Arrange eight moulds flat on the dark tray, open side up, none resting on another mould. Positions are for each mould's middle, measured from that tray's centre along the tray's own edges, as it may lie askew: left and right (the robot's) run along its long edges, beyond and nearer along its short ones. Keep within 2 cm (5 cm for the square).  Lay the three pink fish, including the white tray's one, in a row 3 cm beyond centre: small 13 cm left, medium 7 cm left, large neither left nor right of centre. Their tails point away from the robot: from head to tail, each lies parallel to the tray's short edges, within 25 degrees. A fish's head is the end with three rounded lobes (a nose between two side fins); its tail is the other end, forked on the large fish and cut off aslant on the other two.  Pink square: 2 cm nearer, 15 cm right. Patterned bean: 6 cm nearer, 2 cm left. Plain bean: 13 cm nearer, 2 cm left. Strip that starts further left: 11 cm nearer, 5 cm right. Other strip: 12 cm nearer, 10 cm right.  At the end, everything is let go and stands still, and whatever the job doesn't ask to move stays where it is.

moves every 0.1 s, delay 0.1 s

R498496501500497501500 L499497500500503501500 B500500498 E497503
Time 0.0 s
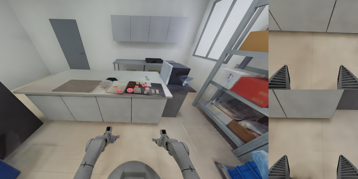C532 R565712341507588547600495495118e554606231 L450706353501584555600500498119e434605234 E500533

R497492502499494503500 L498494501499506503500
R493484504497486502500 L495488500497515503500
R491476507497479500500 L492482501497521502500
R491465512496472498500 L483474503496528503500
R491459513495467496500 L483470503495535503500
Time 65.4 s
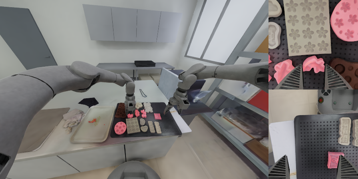C533 R586631368496600504400496499118e617529297 L492650375501600498400501492051e454522321 E500533

L503465502500492499500
L502476506500477500500
L502489507501465500500
L500496508501456500500
L499497508500450500500
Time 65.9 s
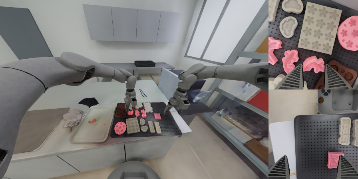C533 R586631368496600504400496499118e617529297 L494641376503600498414502449051e450515321 E500533

L498498508500447500500
L498499506500447500500
L499501504500450501500
L499502503499452501500
L499507502499464501500
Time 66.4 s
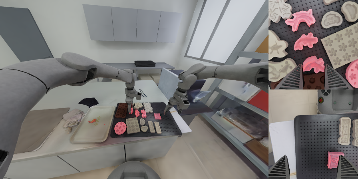C533 R586631368496600504400496499118e617529297 L495640381504600502489502401051e452517321 E500533

L498514500499476501500
L501522497499488500500
L500528496499496500500
L501523496
L502515497
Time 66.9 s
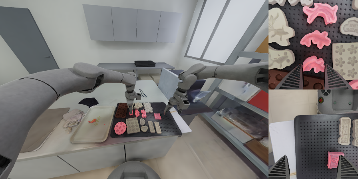C533 R586631368496600504400496499118e617529297 L495650381503600501510501401051e457523321 E500533

L501508499
L501504500
L500502501501500500518
L500501500501500500518
L500500499500500500511
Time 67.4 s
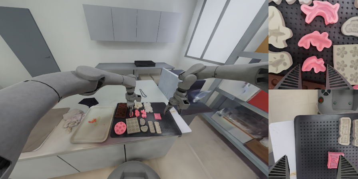C533 R586631368496600504400496499118e617529297 L495652381503600502510502400066e457526321 E500533

hold
hold
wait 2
L499491499
L499483499
L488464497500501500540
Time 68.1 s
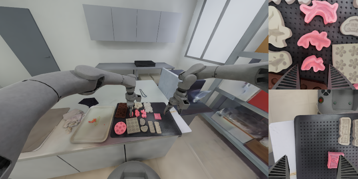C533 R586631368496600504400496499118e617529297 L495650381502600502510502400068e453522321 E500533

L478449493500502500540
L456452489500503500534
L441462484500504500517
L433478481500504499508
L432489482501505499500e431488475
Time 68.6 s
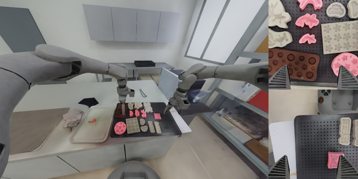C533 R586631368496600504400496499118e617529297 L473632373502600501503500400119e432508316 E500533

L436496483501505499500e439495473
L442499480500504499500
L460497488500504499500
L476496494
L490498498
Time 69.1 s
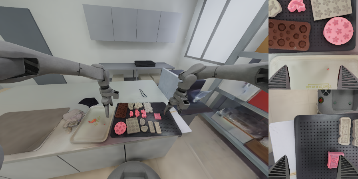C533 R586631368496600504400496499118e617529297 L448631366503600501496501400119e411505306 E500533

L497499499
hold
hold
hold
hold
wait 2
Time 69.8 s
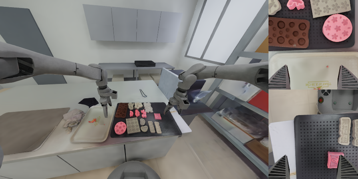C533 R586631368496600504400496499118e617529297 L447631365503600501496501400119e409504305 E500533

hold
hold
hold
hold
hold
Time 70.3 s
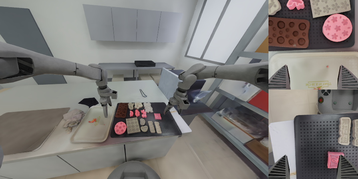C533 R586631368496600504400496499118e617529297 L447631365503600501496501400119e409504305 E500533

hold
hold
hold
hold
hold
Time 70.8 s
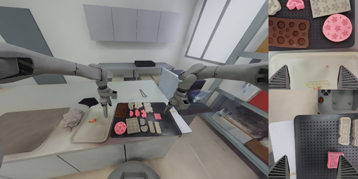C533 R586631368496600504400496499118e617529297 L447631365503600501496501400119e409504305 E500533

done
